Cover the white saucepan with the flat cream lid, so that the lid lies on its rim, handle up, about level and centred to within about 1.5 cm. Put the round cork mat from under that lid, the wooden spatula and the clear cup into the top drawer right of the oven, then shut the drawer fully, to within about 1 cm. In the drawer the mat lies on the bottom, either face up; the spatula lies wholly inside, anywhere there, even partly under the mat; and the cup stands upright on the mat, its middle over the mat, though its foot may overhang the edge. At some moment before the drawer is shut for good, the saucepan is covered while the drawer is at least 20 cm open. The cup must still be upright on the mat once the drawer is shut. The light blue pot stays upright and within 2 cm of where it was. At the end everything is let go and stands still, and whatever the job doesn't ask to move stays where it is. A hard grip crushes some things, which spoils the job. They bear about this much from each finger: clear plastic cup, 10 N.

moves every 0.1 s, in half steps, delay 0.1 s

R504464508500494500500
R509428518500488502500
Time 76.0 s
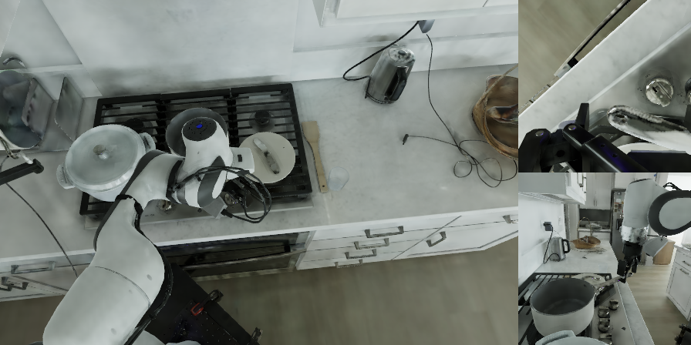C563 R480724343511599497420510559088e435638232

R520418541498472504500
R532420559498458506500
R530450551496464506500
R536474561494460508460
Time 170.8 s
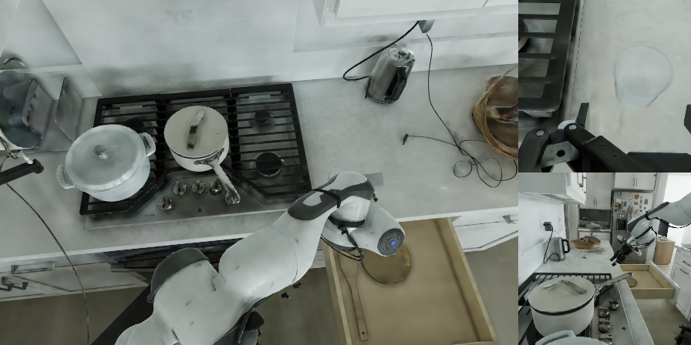C563 R563745361490570571599502512087e475651262

R524554541496504496500
R526546543498504494500
R527534537498504494500
R525534537498504494500
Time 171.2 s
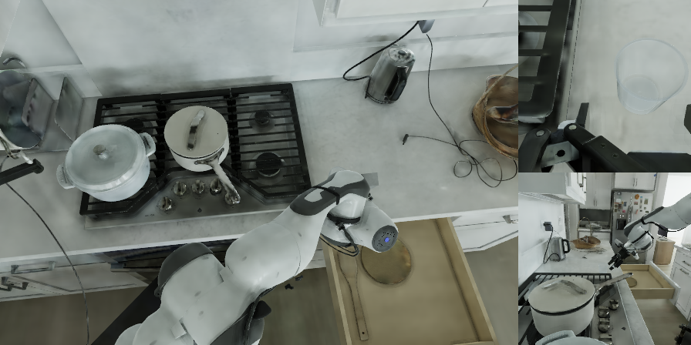C563 R563751365490570571599502511087e478653265

R523534535498504494500
R523532537498504494500
R523528531498502494500
R523526531498502494500
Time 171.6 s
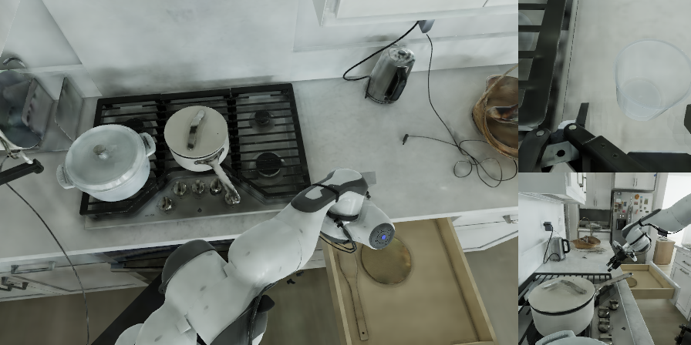C563 R563754367490570571599502511087e479655267

R523526529498504494500
R523528529498504494500
R521528531496504494500
R521530531496504496500
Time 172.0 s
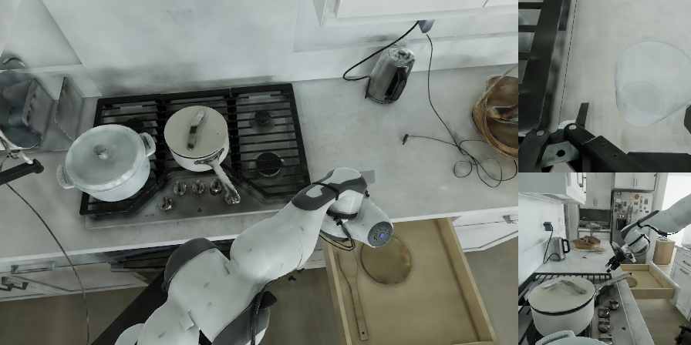C563 R563756369491570571599502511087e480656269

R521524527496504496500
R521520523498504496500
R523516521498504496500
R521514519498504496500
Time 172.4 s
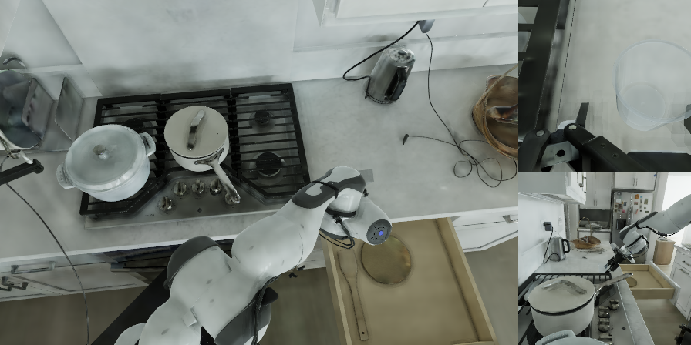C563 R563757370490570571599502512087e480657270

R521514517498504494475
R521514517498504496475
R517514515498504496478
R512510512498502498487
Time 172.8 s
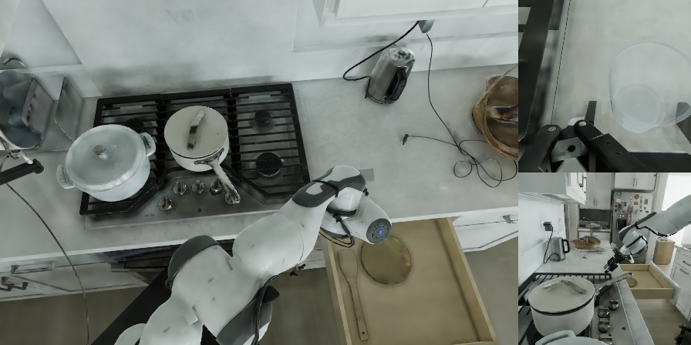C563 R564758371492570571599501511070e481658271

R508506506
R504500502
hold
R500496496
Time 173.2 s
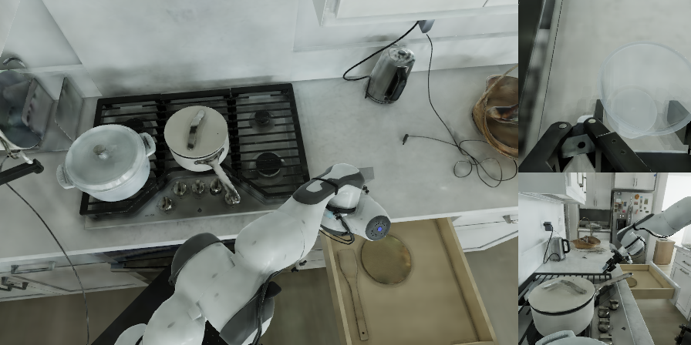C563 R566760373493570571599500510062e482660272

R498496496
R498498494
R498498494
R498498494
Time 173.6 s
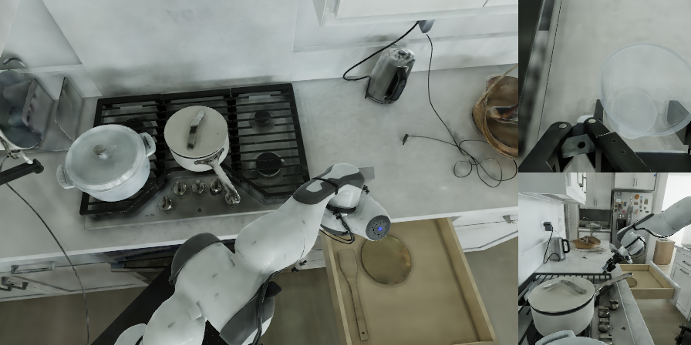C563 R566759373493570571599500510062e482660272

R496498496
R496498496
R494498498
R494498498
R494498498
R494498498
R494498498
R494498498
R494500496
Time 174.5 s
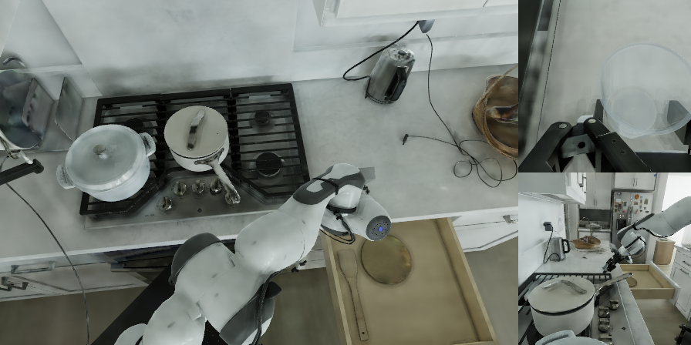C563 R566759373493570571600500510062e482660272

R494500496
R496502496
hold
hold
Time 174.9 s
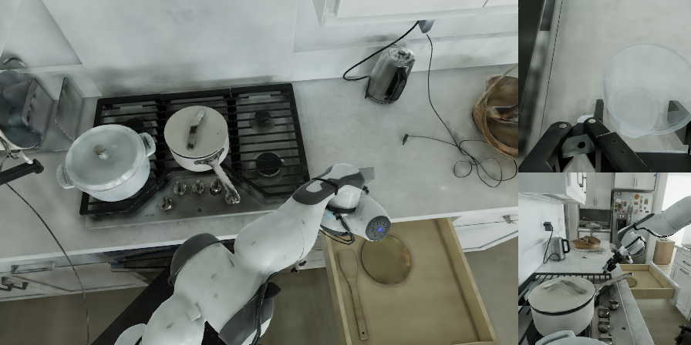C563 R566759373493570571600500510062e481659272

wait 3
R500484500
R500470500
R500456500
R500448502
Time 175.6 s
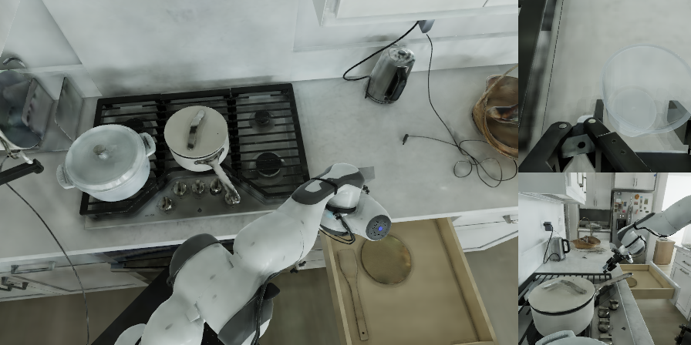C563 R566758372493571570600500510062e481659271

R500428494
R500412488
R511422462
R522436441502504500500
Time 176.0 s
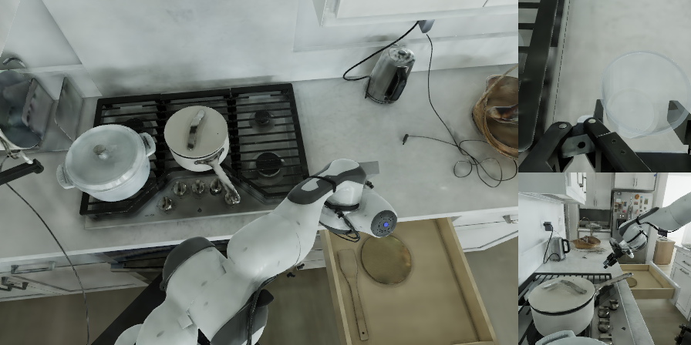C563 R566748371493571570600500510062e478655268

R527460429
R531482419500506502500
R533494415
R535500411500504502500
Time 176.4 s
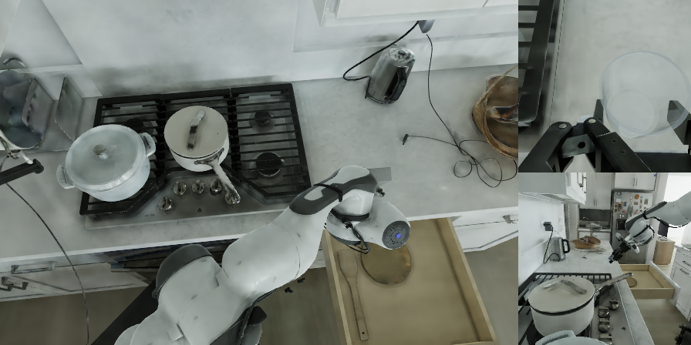C563 R571741361496571570600500506062e477652263

R527500435
R527500435
R529498433502500498500
R535498423
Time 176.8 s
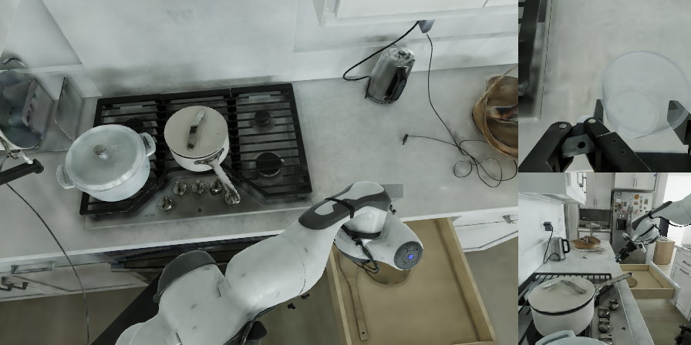C563 R575741351497571570600502503062e477651260

R528498437
R529498433504500496500
R531498431
R535498423502500496500
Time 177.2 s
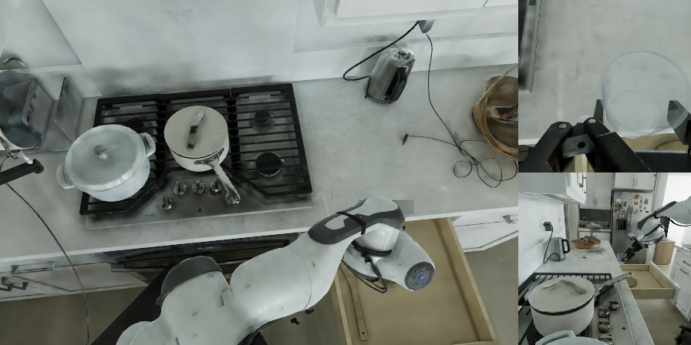C563 R581742339498572570600502500062e478650257

R528496441
R532496437504500496500
R535498435
R539500423502500496500
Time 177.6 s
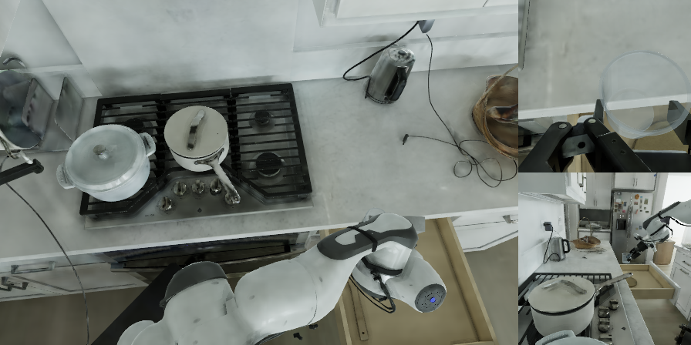C563 R586742328500572570600502498062e479650254

R532500439
R538514443502500496500
R544528450502502496500
R554542446502502496500
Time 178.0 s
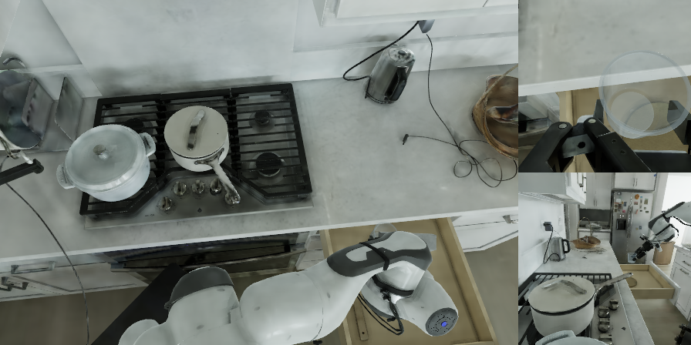C563 R590742318502571570600502495062e481650252

R548538462
R551554480504500496500
R556566500504502494500
R564582510504504494500
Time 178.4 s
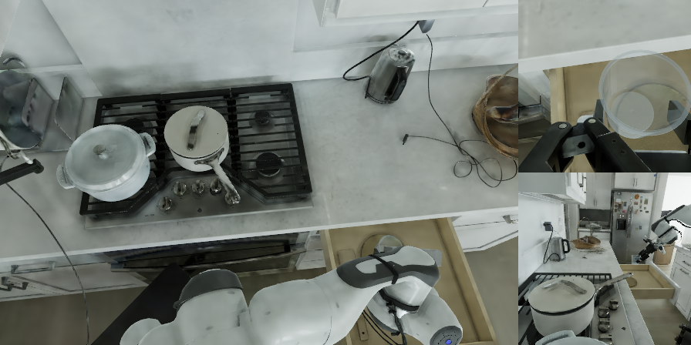C563 R593747310503572569600502493062e483651251

R559568514504502494500
R565576519504504492500
R567580525504504492500
R571588531504506490500
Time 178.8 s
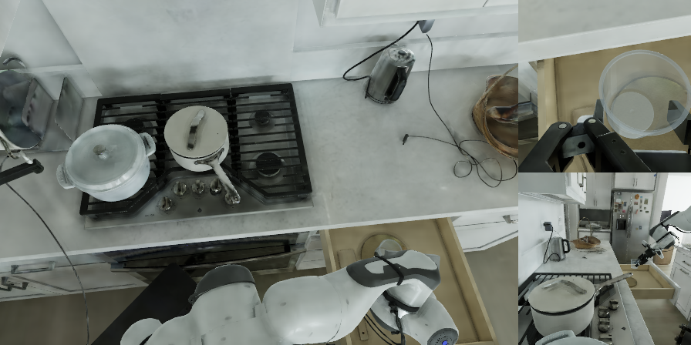C563 R597758310504572569599504491062e489656255

R563574528502504490500
R563580528502504490500
R565582529504504492500
R567586529504504492500
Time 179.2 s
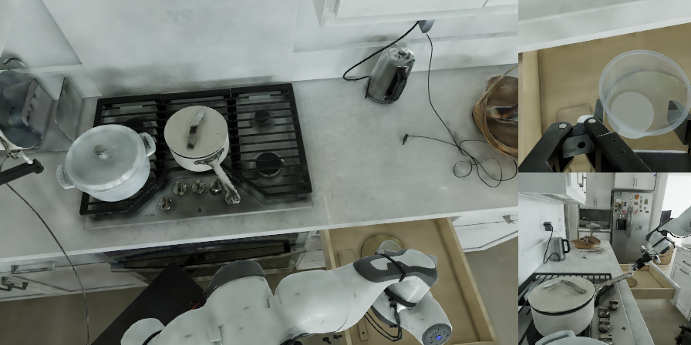C563 R601769313506572569599503488062e495662258

R563576524504504492500
R561572524504504490500
R557562524504504490500
R553554524504504490500
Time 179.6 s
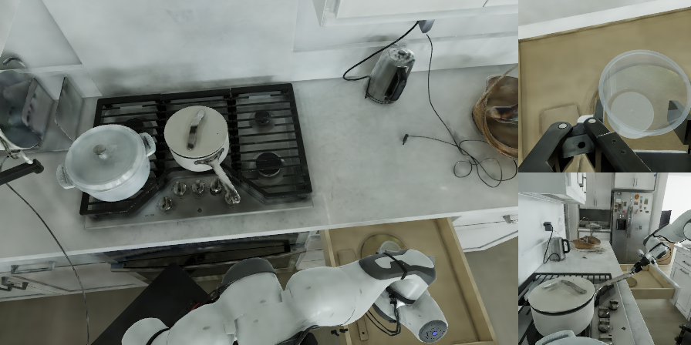C563 R605779315507572569599504487062e500669261

R549548522504504492500
R545542520504504492500
R543536516504502492500
R541534516504502492500
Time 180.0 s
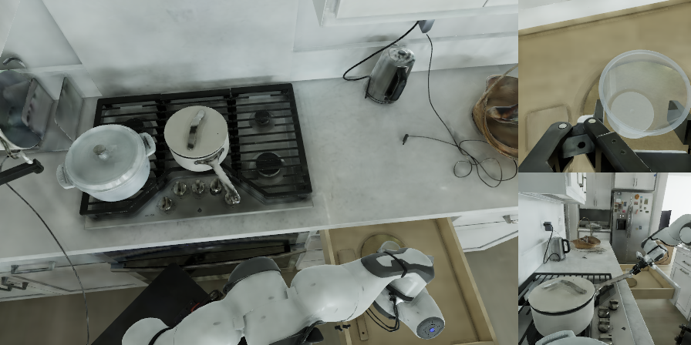C563 R608784316508573568599503485062e503674262

R539532516506502492500
R539530516506504492500
R537532515506504492500
R536526513504502492500
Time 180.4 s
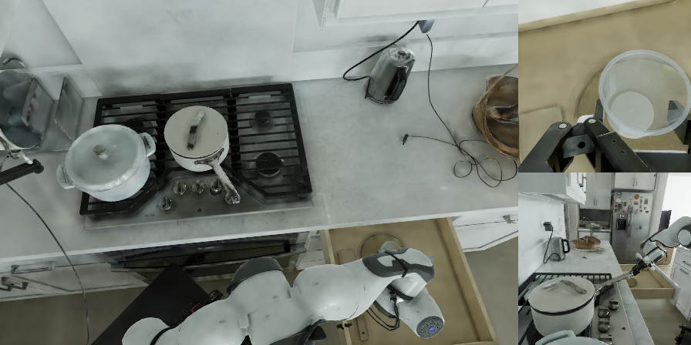C563 R609787317508572568599504485062e505676263

R532522513504502490500
R530516511504502490500
R530514511504502492500
R528512509504502492500
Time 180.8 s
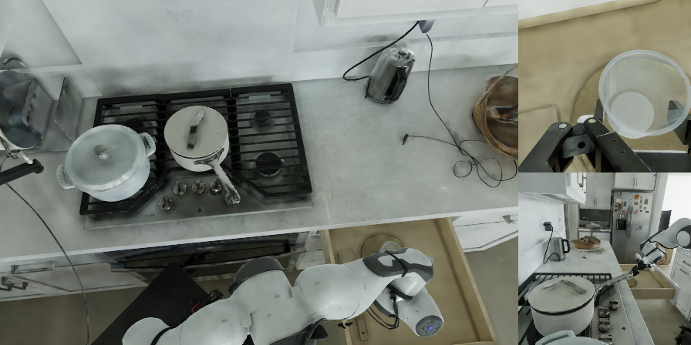C563 R610789317509573568599503484062e505677263

R528512509504502492500
R522512507504500494500
R516510505
R510506502
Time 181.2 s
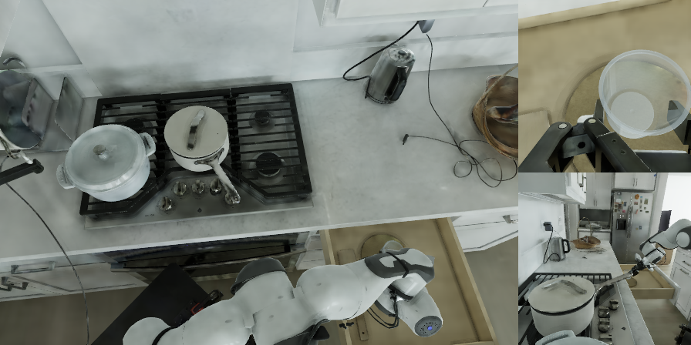C563 R613790318511571569599501484062e507679263

R506500502
hold
R496496502
R496496502
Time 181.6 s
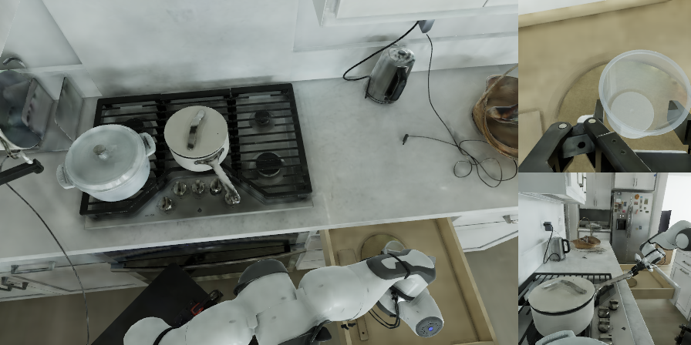C563 R614791318511571570599500484062e508681263

R494498500
R494498500
R494498500
R494498500
R494498500
R494498500
R494498500
R494498498
R494498498
R496498498
R496498498
R496498498
R496498498
hold
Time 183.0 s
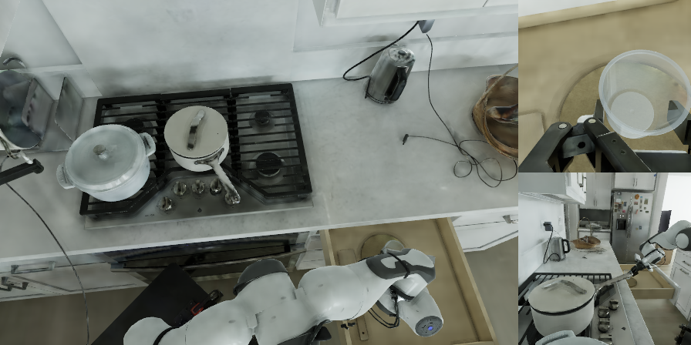C563 R614790319511571570599500484062e507681263

hold
hold
hold
hold
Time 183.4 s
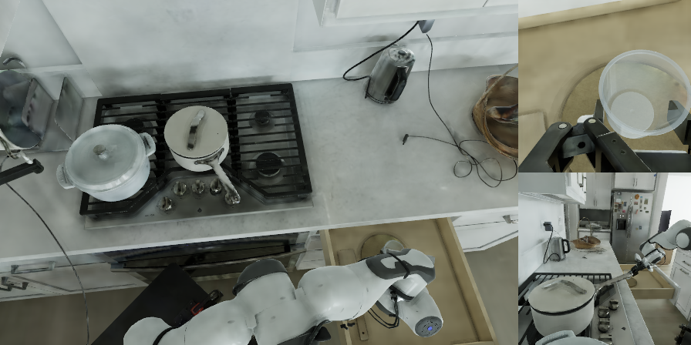C563 R613790319511571570599500484062e507680263

R502516498
R502532498
R502544498
R506550500
R510548502
R514544505
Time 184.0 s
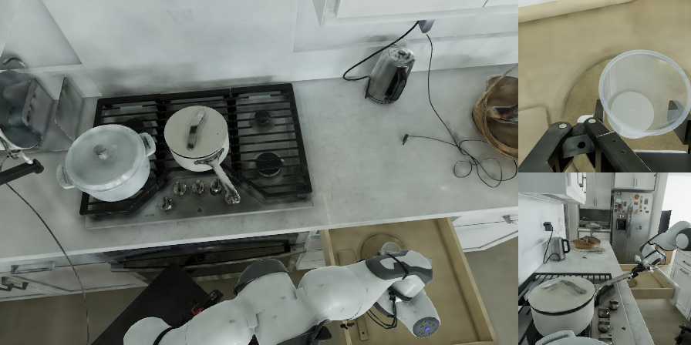C563 R612794318510571569599502484062e508681263

R516536507
R518532509502500494500
R520530509502500494500
R522530511502500494500
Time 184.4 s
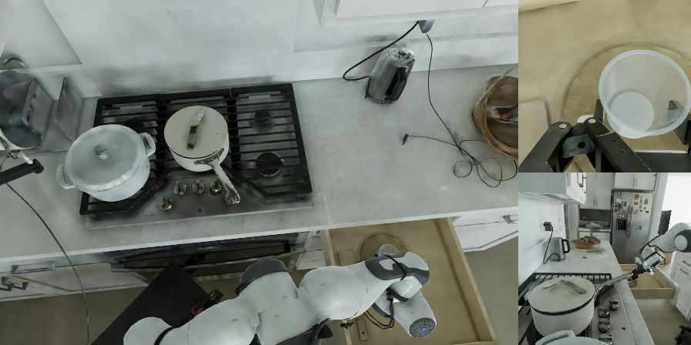C563 R611798317510572569599502484062e508683263

R522530509502500494500
R522526509504500494500
R524522509504500494500
R524516509504500494500
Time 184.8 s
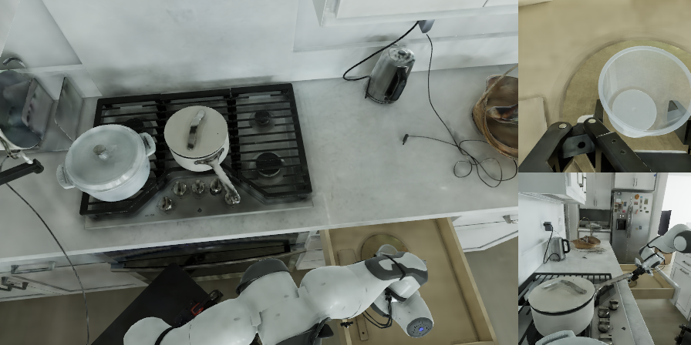C563 R611800317510572569599502483062e509684264

R524514509502500494500
R524512509502498494500
R522512509502498494500
R520512507
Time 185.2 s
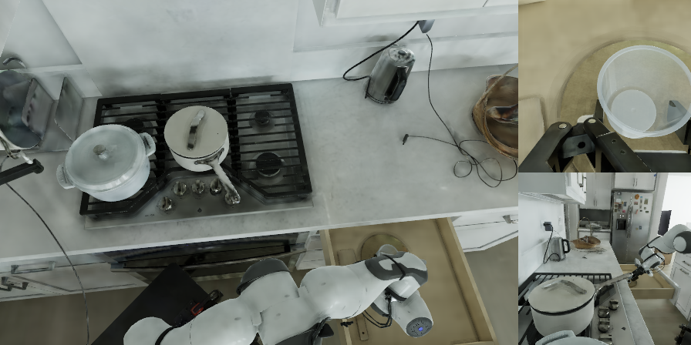C563 R611801318511572569599501484062e509685264

R516510503
R510506500
R504502500
hold
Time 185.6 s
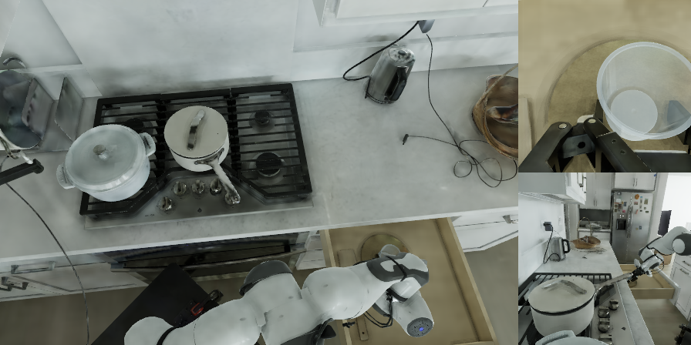C563 R614803318512571570599500484062e511687263

R496496502
R496496502
R496496500
R496496500
R496496500
R496496500
R496496500
R496496500
R496496500
R496496500
R496498498
R496498498
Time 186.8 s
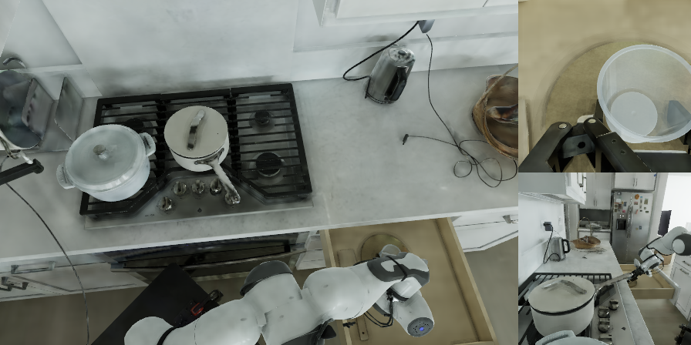C563 R614802319512571570599499484062e511688263

R494500498
R494500496
R494502496
R496500498
hold
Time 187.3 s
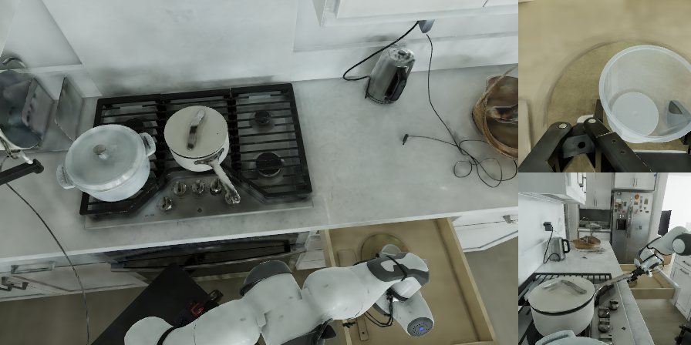C563 R614802319512571570599499484062e511687263

hold
hold
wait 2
R500502498500500502526
R500502498500500502526
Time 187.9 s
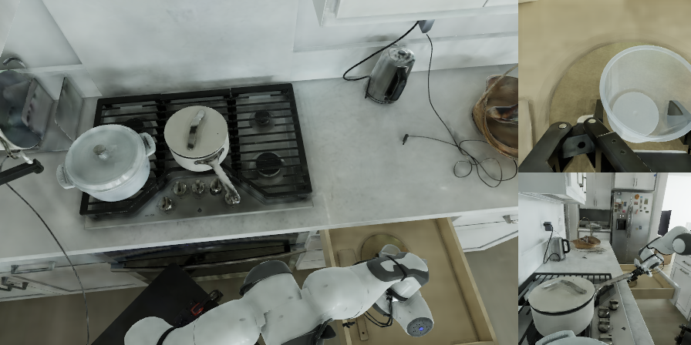C563 R613802319511571570599500484063e511687263

R500502498500500502523
R500502500500500502514
R500502500500500502505
hold
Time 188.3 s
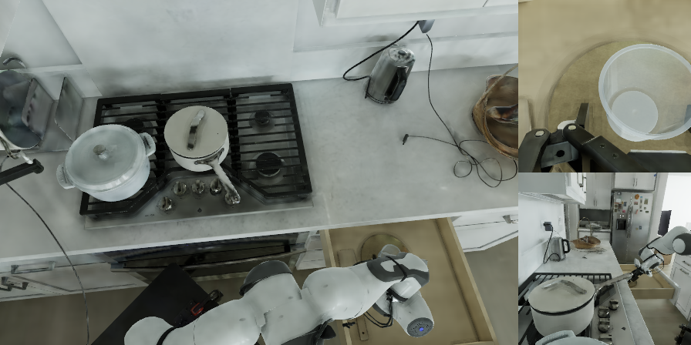C563 R613802318512571570599500484088e511687263

hold
hold
hold
hold
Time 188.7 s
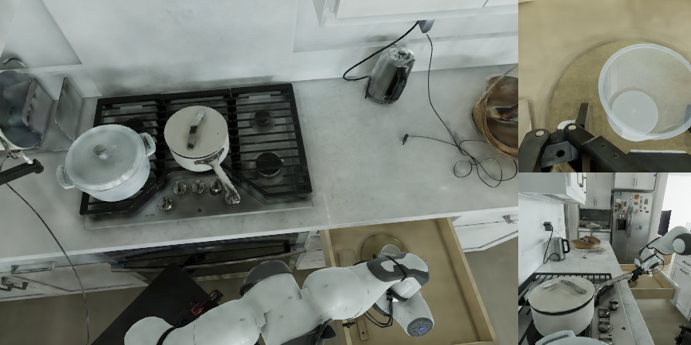C563 R613802318512571570599500484088e511687263

hold
hold
R499480480
R496458460
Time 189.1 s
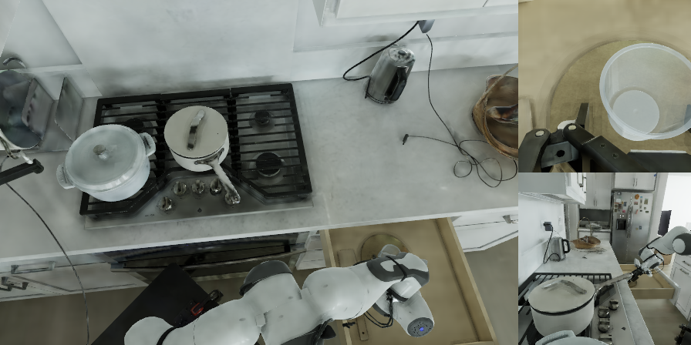C563 R613802318511571570599500484088e510687263

R492440440
R487424429
R484414405504498500500
R480408387504492500500
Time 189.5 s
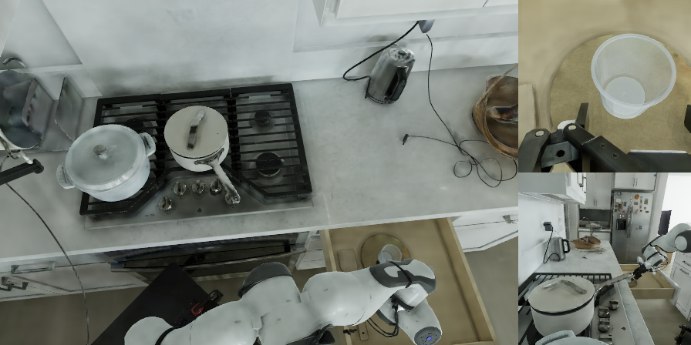C563 R614796310511572569599500484088e509683261

R482416385504490500500
R484424393504490498500
R486436407504490496500
R484456439504490496500
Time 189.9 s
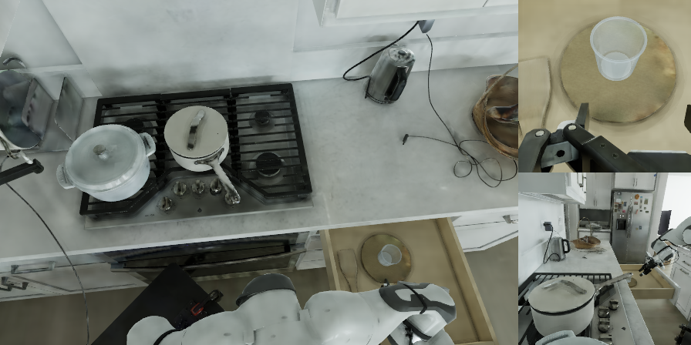C563 R614785293508572569599502487088e508675253

R486460443502490496500
R488458440502488496500
R493452428502488494500
R496456440504490494500
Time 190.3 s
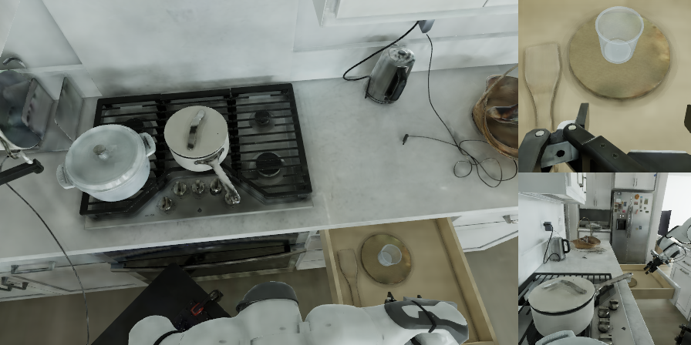C563 R613779283505572569599503490088e507672249

R501456434504490492500
R503458430504488494500
R505458422502486494500
R508464438502488492500
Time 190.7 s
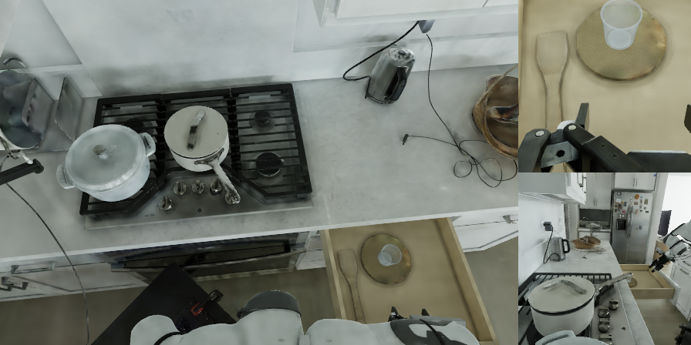C563 R612774272502572570600503493088e506670244

R511470434504488492500
R511474430504488492500
R513476418502486492500
R517482433502488492500
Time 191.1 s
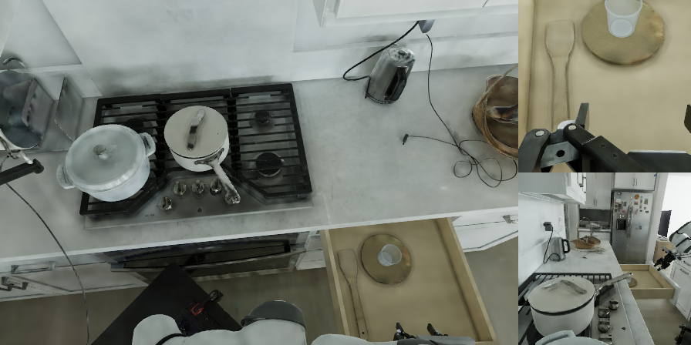C563 R612770261500571570600503497088e507670240

R521490429502488492500
R523500427502486494500
R523506417502486494500
R525508431502488494500
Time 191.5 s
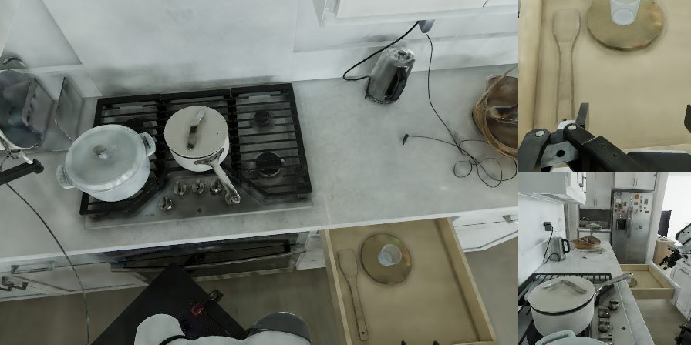C563 R612767249498571570600503500088e508671235

R527514427502486492500
R527518425502484492500
R529522415500484492500
R527520433502486492500
